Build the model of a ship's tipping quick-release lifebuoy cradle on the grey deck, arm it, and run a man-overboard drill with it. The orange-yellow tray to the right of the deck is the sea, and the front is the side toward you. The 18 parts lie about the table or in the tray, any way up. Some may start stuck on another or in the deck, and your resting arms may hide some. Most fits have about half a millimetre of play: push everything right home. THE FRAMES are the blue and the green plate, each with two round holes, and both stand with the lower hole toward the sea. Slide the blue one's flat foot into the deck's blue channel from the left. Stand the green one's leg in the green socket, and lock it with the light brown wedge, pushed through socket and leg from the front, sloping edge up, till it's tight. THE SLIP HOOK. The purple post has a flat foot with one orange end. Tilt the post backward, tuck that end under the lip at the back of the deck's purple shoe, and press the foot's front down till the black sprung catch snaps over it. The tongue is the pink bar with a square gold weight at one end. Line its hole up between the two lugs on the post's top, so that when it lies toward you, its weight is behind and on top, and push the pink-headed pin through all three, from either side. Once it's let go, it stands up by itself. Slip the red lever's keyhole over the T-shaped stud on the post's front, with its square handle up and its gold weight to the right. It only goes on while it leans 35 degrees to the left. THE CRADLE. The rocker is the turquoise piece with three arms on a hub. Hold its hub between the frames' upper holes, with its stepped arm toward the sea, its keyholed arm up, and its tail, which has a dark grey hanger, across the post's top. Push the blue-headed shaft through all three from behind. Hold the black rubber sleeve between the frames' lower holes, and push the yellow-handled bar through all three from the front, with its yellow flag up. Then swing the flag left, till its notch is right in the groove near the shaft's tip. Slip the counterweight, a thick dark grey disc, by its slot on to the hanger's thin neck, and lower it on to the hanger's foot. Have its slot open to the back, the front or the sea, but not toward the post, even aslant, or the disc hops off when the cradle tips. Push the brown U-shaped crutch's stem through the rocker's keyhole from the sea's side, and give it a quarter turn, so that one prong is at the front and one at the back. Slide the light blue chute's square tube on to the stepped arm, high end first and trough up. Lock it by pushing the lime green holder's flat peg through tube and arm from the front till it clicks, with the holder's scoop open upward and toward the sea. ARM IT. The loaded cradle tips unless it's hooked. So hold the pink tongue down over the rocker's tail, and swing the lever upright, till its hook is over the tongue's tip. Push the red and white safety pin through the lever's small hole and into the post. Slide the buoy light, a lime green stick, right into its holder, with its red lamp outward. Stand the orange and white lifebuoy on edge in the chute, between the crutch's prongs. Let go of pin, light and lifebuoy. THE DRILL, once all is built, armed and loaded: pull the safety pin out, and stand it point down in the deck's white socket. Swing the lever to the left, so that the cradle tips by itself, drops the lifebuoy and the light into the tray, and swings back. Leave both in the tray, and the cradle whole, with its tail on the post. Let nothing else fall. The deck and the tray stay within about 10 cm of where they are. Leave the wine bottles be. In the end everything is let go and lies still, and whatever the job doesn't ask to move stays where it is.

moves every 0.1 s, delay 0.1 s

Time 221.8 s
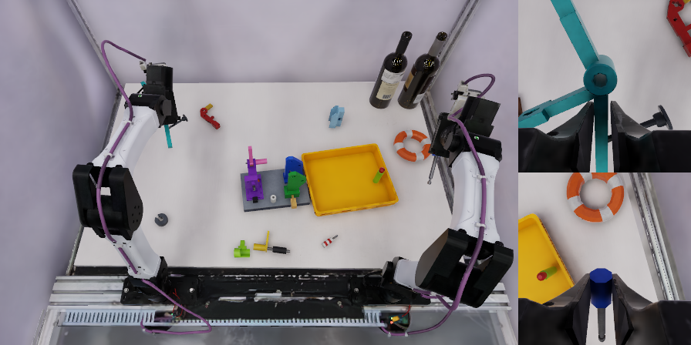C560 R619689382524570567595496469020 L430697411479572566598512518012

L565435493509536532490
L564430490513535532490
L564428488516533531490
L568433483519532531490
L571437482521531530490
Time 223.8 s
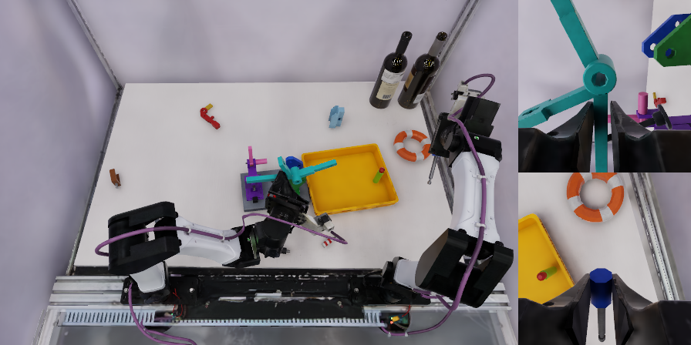C560 R619689382524570567595496469020 L513688362537508592492600494012

L502506550503502497490
L506510540502505497490
L512509526502507495490
L514509508502509495490
L514510498502508495490
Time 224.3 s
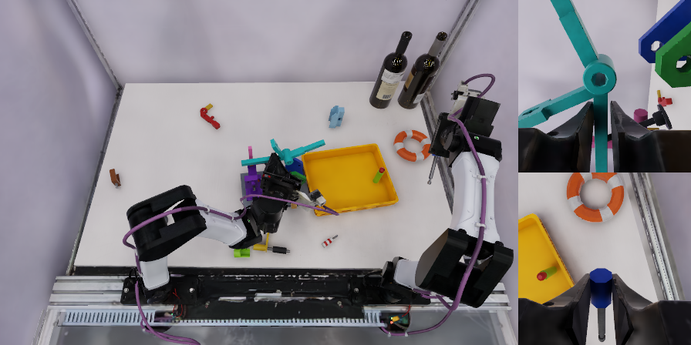C560 R619689382524570567595496469020 L510695378533509594490599494012

L512505495502507494490
L509501494502506494490
L506497495502505495490
L505495495502505495490
L505497495502505496490
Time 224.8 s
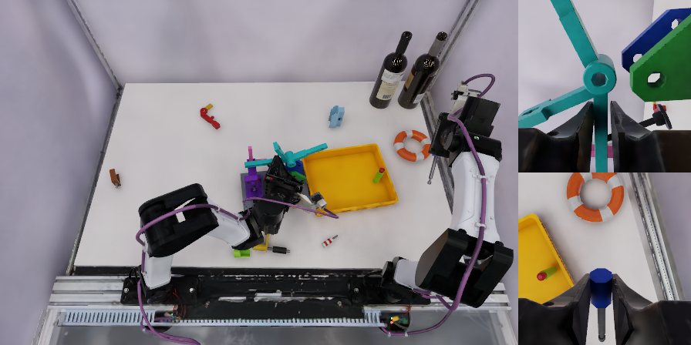C560 R619689382524570567595496469020 L511697378534507594493600495012

L505498495501505497490
L505499495501505498490
L504500495500505499490
L503501495500504499490
L501502496
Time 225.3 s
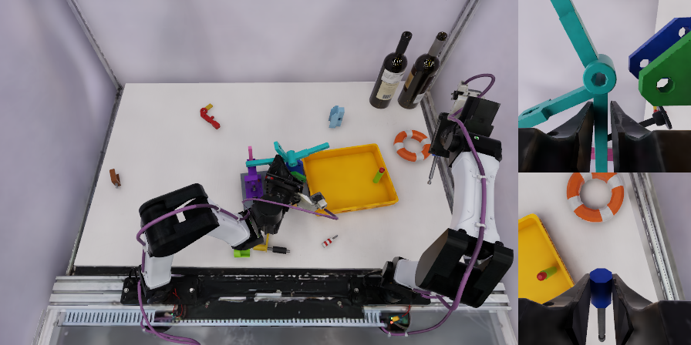C560 R619689382524570567595496469020 L512696377538505592495600496012

L501501497
L501499498
hold
hold
hold
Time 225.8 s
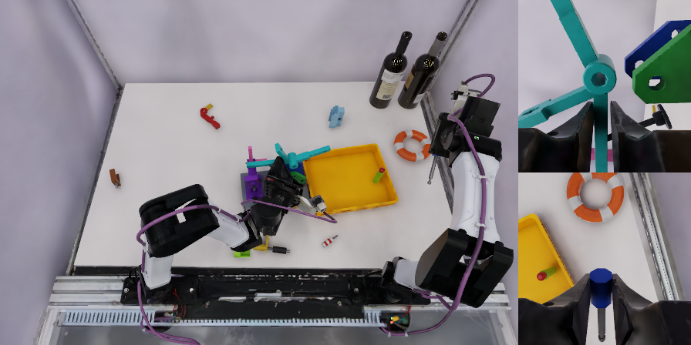C560 R619689382524570567595496469020 L513697377539505592495600496012

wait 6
L499501501501499500490
L499502501502499500490
L499504502504499501490
L498507502506499502490
L498510502506499503490
L498510502506500503490
L498505502505500502490
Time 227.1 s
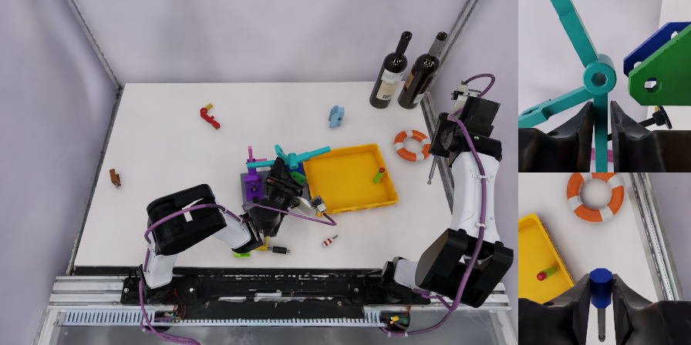C560 R619689382524570567595496469020 L513698376539501592495600501012

L498501503503500501490
L499501502
L500503502
L500504502
L500504502
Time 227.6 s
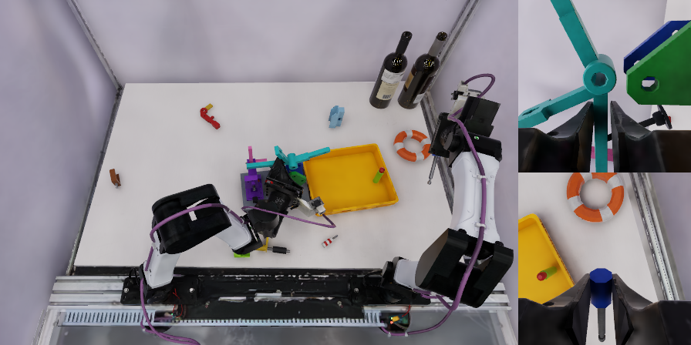C560 R619689382524570567595496469020 L512697376539498592496600504012

L500505502
L500505502
L499503502
L499501502
hold
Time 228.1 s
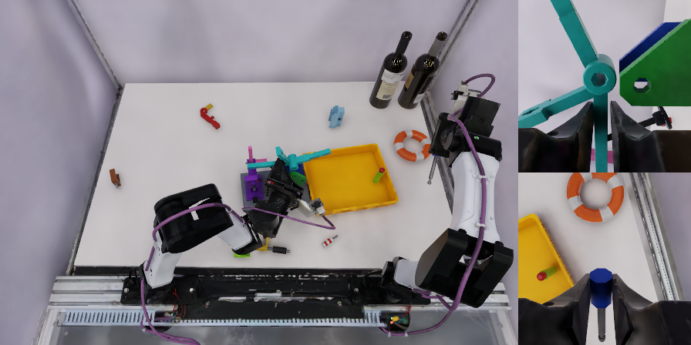C560 R619689382524570567595496469020 L513698376540499592494600504012

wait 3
L500501500
L500503500
L500504499
L500506499500499501490
L501503496
L501501492501500500490
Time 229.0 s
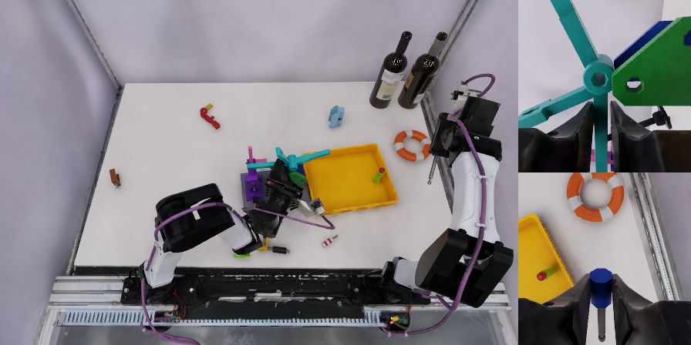C560 R619689382524570567595496469020 L513700377540499592493600504012

L501501491
L500502492
L500504493
L500506495
L499506498
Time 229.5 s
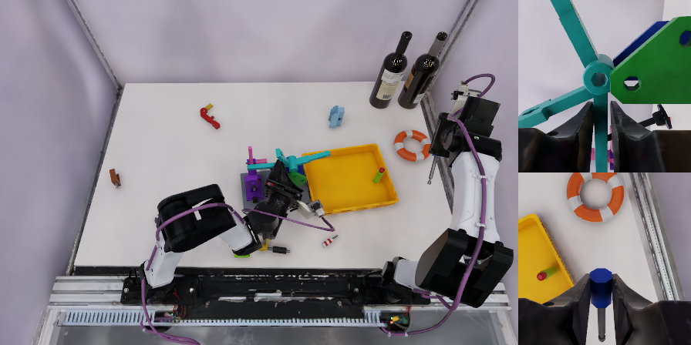C560 R619689382524570567595496469020 L513700376540499592493600504012

L498505500500498500490
L498503499
hold
L500500498
L499499498
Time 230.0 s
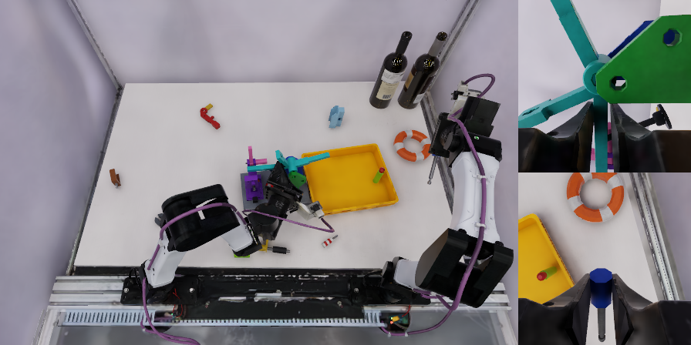C560 R619689382524570567595496469020 L513702376540499592492600504012

hold
hold
hold
hold
L502499499
L502499499
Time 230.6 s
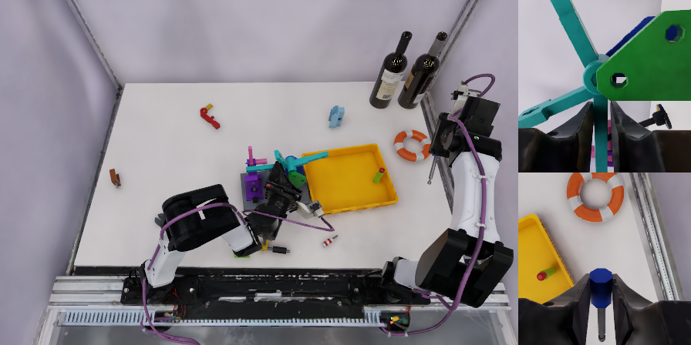C560 R619689382524570567595496469020 L512702376538499592493600504012

L502499499
L502499500
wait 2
L501502500499500499490
L500504500498500500490
L500508501495500499490
L501512502493500499490
L501513502492500499490
L501512503493500499490
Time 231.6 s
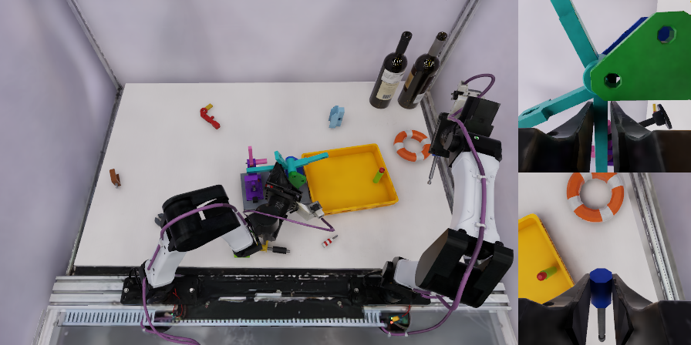C560 R619689382524570567595496469020 L512704376538502592493600501012

L501507502495500499490
L501502502496500498490
L500500502497500498490
L500498502
L500497502
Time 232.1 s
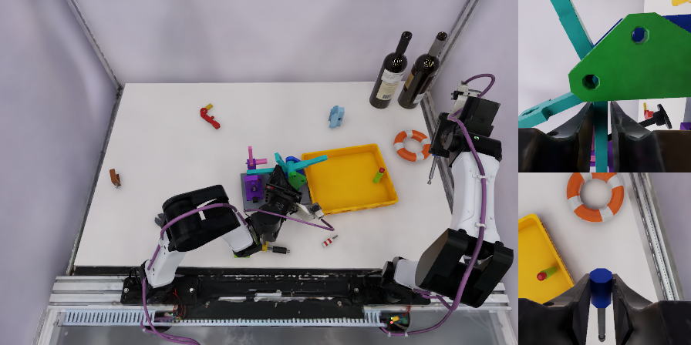C560 R619689382524570567595496469020 L512707376538506592492600497012

L500496502
L500495502
L500496502
L500496502
L501496501
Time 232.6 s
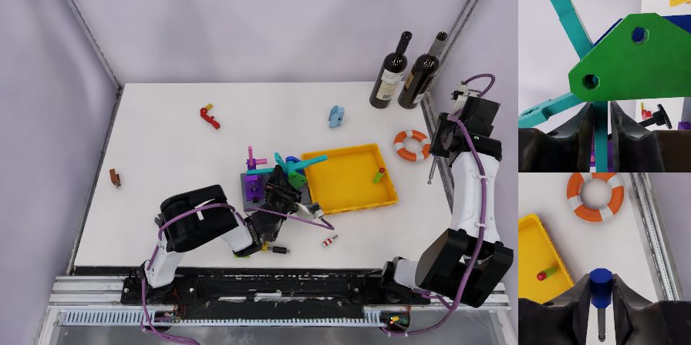C560 R619689382524570567595496469020 L512707376538507592493600495012

L501496501
L502496501
L502497501
L501497500
hold
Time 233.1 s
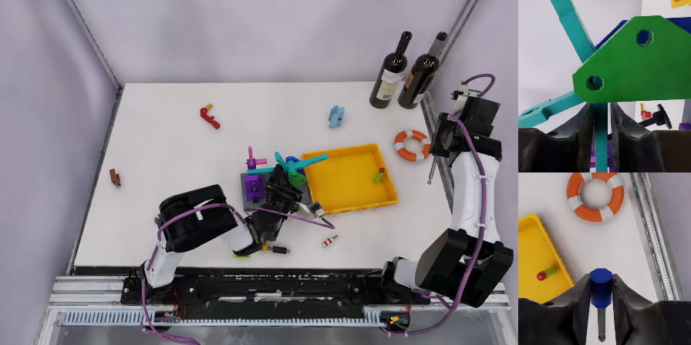C560 R619689382524570567595496469020 L512706376539507592494600495012

hold
hold
hold
hold
L500499500
L500499500501501500490
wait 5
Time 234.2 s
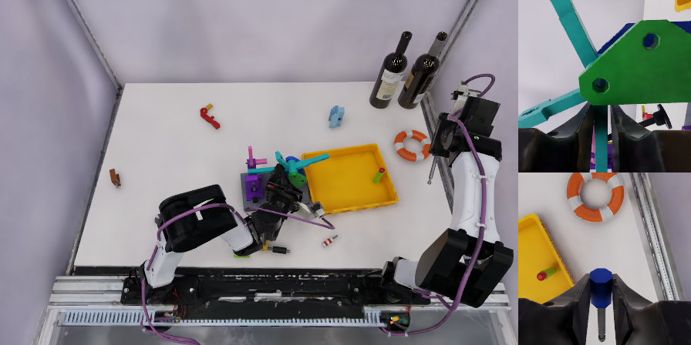C560 R619689382524570567595496469020 L513706376540506592495600496012

hold
L499502500
L499503500
L499503500
L498503500
L498503501
L498503501
L498503501
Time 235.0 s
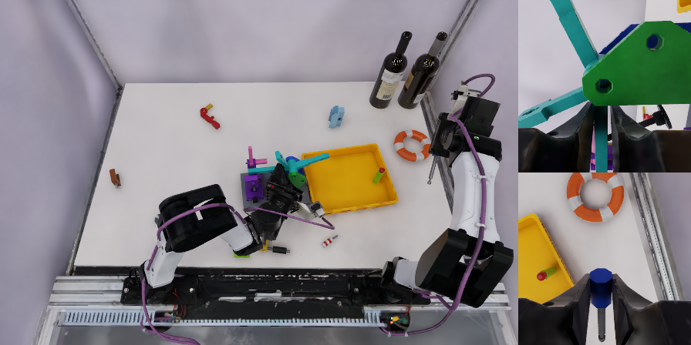C560 R619689382524570567595496469020 L513705376540505592495600496012

L499503500
L499503500
L499502500
L500502500
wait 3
R492500510501497503490
R484500520502495507490
R469501537502491513490
R458499551504488518490
R443496563505485523490
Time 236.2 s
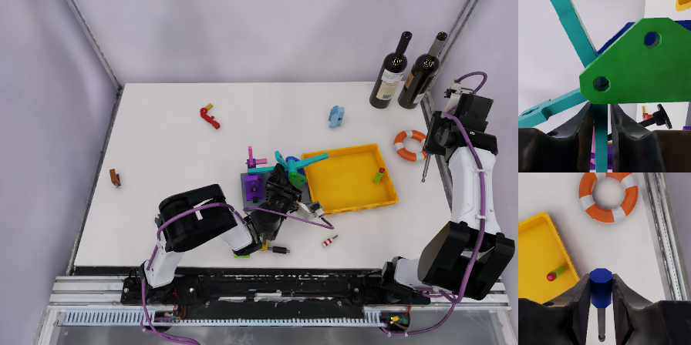C560 R614692387517572567597501475020 L513706376540506592495600496012

R433495566504484527490
R425496563503484529490
R421497558501484531490
R418501549498484531490
R416501544497484531490
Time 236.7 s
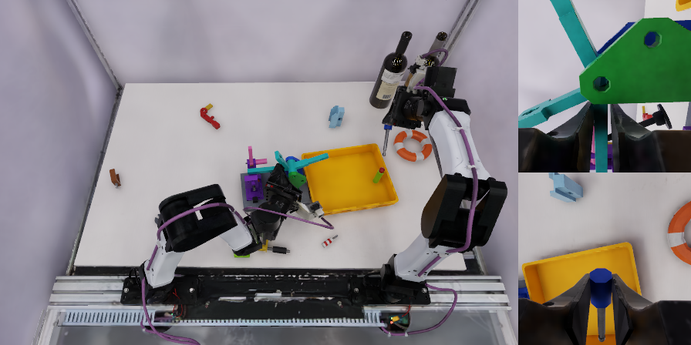C560 R586697412478572566595532496020 L513706376540506592495600496012

R413502537495484531490
R410504531493484531490
R409505523490483530490
R408506517488483530490
R409508508486482529490
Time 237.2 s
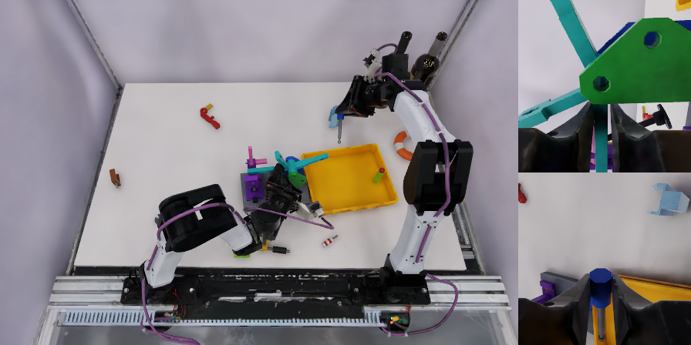C560 R552704425444566550579560509020 L513706376540506592495600496012

R410509500484482529490
R417508492483483526490
R425507486483484524490
R443501483486487520490
R459496482489490516490
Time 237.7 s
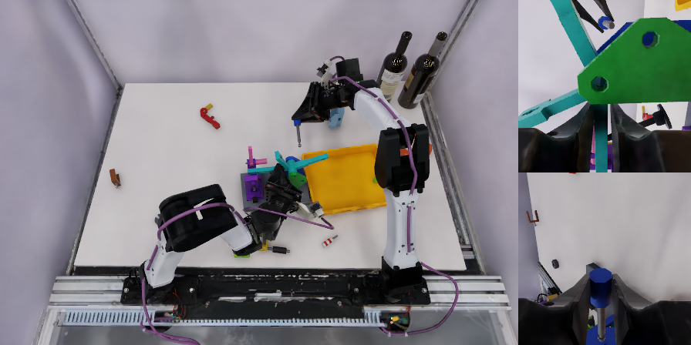C560 R520714422421556524559580509020 L513706376540506592495600496012

R477491484493494512490
R487490486495496510490
R495493484496497507490
R498492481497498505490
R499486484499498505490
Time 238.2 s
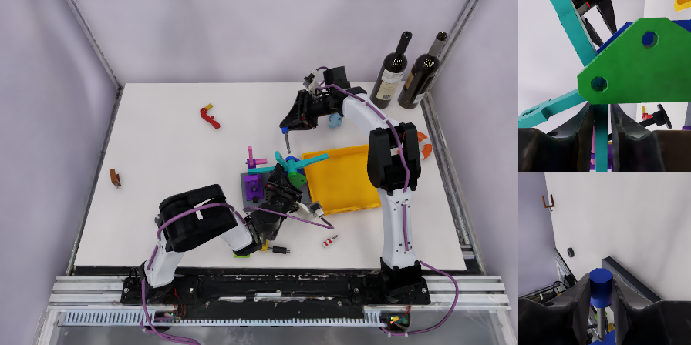C560 R515719417417552517554584505020 L513706376540506592494600496012

R498477488501498505490
R497470494503498505490
R497470495503498505490
R497473494502498505490
R497475494502498505490
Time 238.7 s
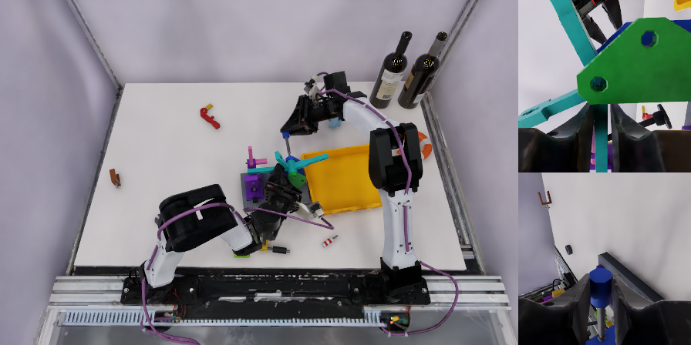C560 R515719416417552517554584504020 L513706376540506592494600496012

R497476494502498505490
R497478495502498504490
R498484496501499503490
R499494498
R499503499
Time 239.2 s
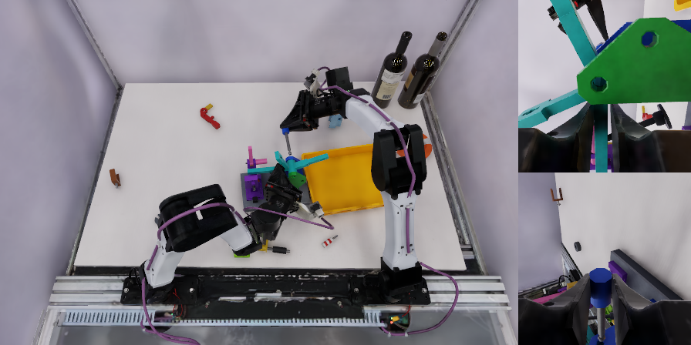C560 R514711415414548517550586508020 L513706376540506592494600496012

R500507499
R500507500
R500507500
R500506500
R500505501
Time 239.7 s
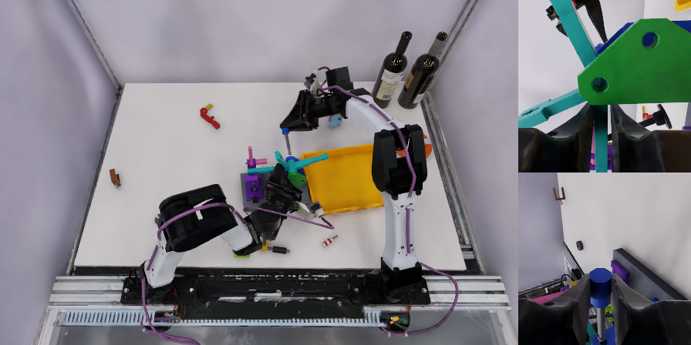C560 R514711414414548517550587507020 L513706376540506592494600496012

R500505501
R501505501
R501505501
R500505501
R500503500
R500501498500500500490
R500502496
R500503493
R500501493
R500496495501500500490
R500490498
R500486501503500500490
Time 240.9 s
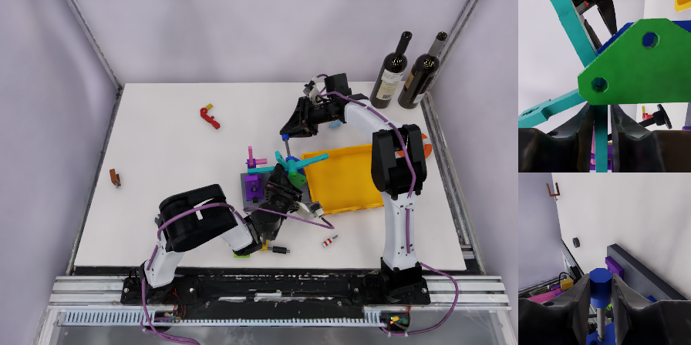C560 R514716412414549515550586504020 L513706376540506592494600496012

R500486501503500500490
R500486501503500500490
R500486501503500500490
R500486501503500500490
R500487501503500500490
R500488501
R500491502
R500496502
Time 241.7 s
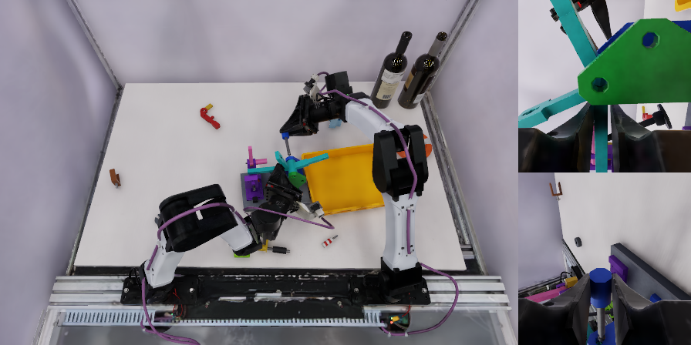C560 R514712412414549516550586506020 L513706376540506592494600496012

hold
R501504500
R501505500
R501504500
R501504500
R500504500
R500504500
R500504500
R500503500
R501504500
R501504500
R501505500499501500490
R502506499
R502506500
R502505499
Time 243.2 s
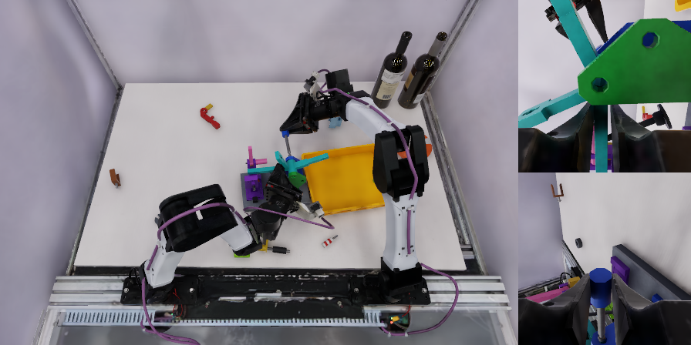C560 R514712412414549516550586506020 L513706376540506592494600496012

R502503500
R502503500
R502503500
R502503500
R501503500
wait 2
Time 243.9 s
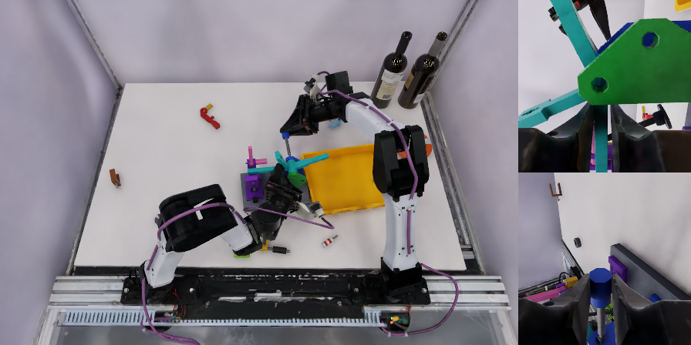C560 R514713411414549516550586506020 L513706376540506592494600496012

hold
hold
hold
hold
R501499500
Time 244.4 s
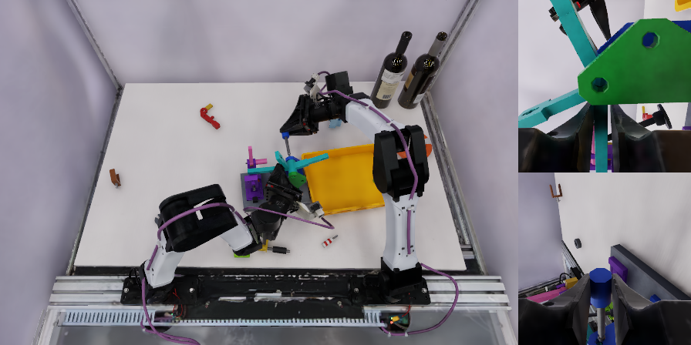C560 R514713412414549516550586506020 L513706376540506592494600496012

hold
R501498499
R501498499
R501498499
R501498499
R500497499
R500498499
R500498499
R500498499
R500498499
R500498499
R500497500
R500497500
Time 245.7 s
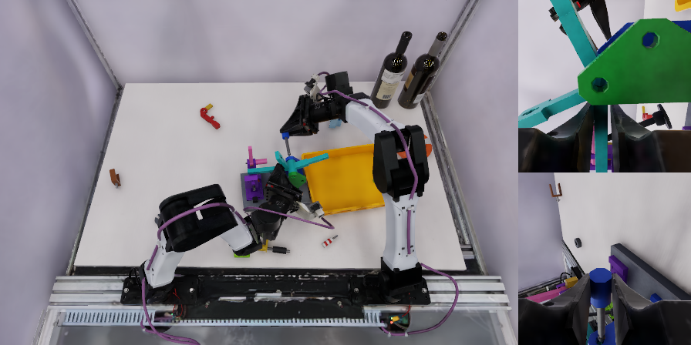C560 R514713411414549516550586505020 L513706376540506592494600496012

R500497500
R500497500
R500497500
R500499499
hold
R500500497
R501501495500501501490
R501502494
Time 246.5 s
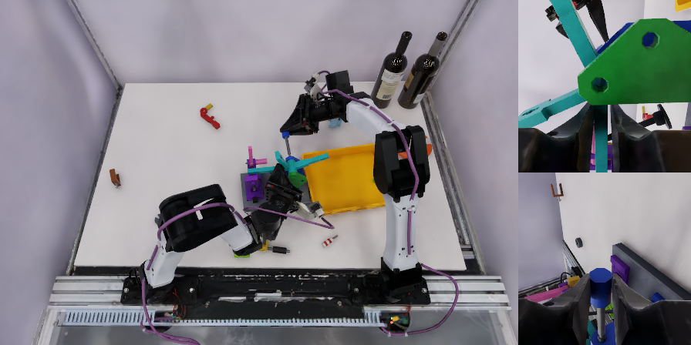C560 R515712411414549516550586506020 L513706376540506592494600496012

R501502495
hold
hold
hold
hold
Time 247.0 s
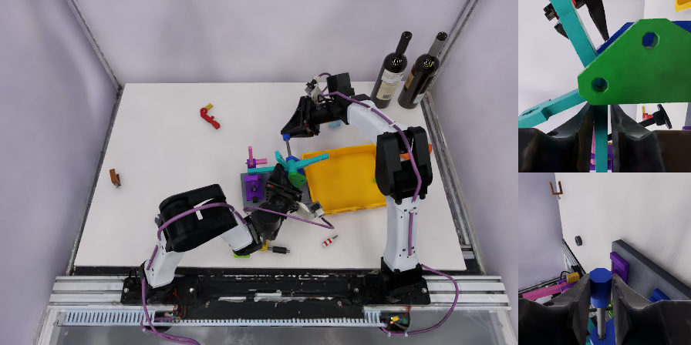C560 R515712409414549516550586505020 L513706376540506592494600496012

R499501499
R500500497501499500490
R500500494
R500500491
R499501491
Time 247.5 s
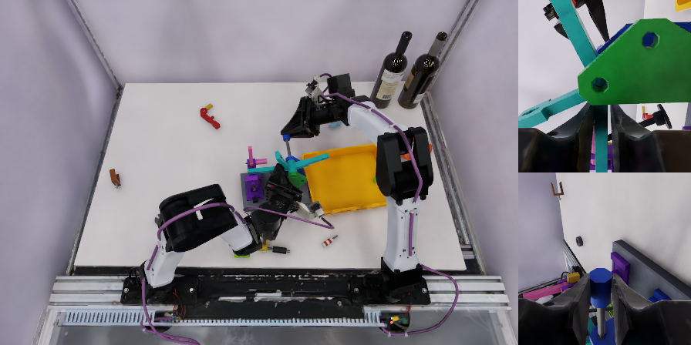C560 R515713408414549517550586505020 L513706376540506592494600496012

R500500493
R500501495
R500502495
R500502496
R500502496
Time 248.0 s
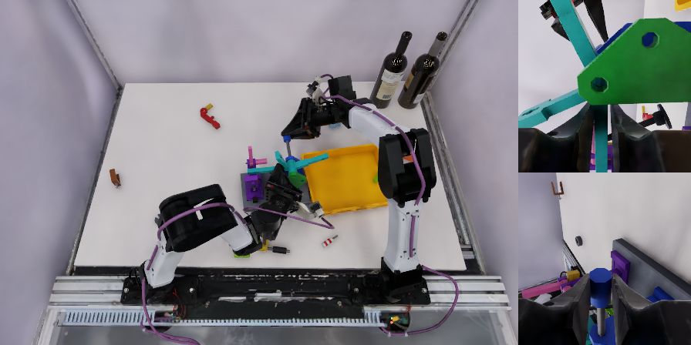C560 R515712408414548518550586506020 L513706376540506592494600496012

R500502496
R500503496
R500502496
R500503496
R500502496
R500502496
R500502497
R500501498
R500501498
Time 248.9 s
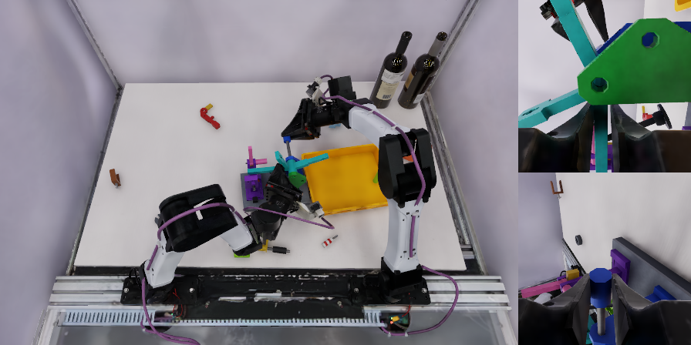C560 R515712407414548518550586506020 L513706376540506592494600496012

R500501498
R500501498
R500501498
R500502499
R500502499
R500502499
R500502499
R500502499
R500501497
R500501496500500500490
R501501491
R501502486
R502503482
R501500488501500501490
R501499496
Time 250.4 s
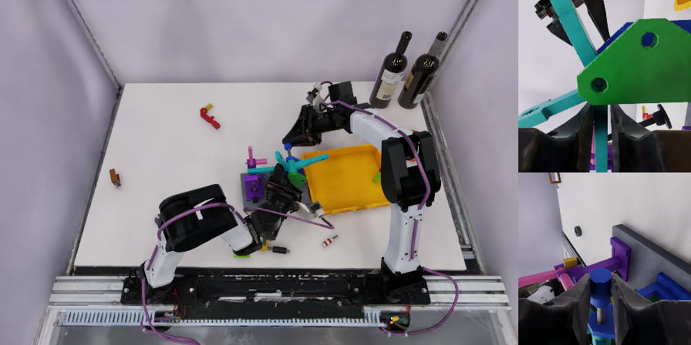C560 R516713400414549515550586505020 L513706376540506591494600496012

R500500498
hold
R499500502
R499501503
R499501504
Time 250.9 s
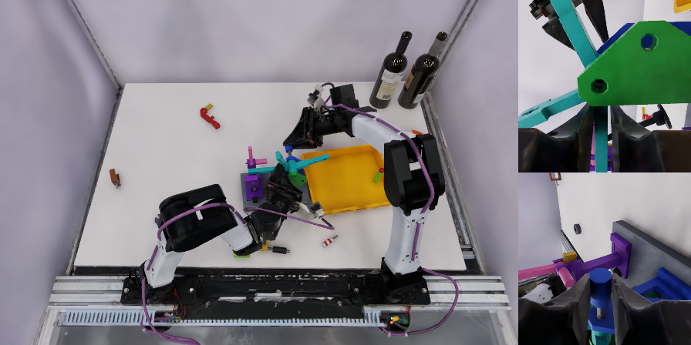C560 R516712399414549515550586506020 L513706376540506591494600496012

R499501504
R499501504
R499501504
R499501504
R499501504
R499500504
R499500504
R499500504
R499500503
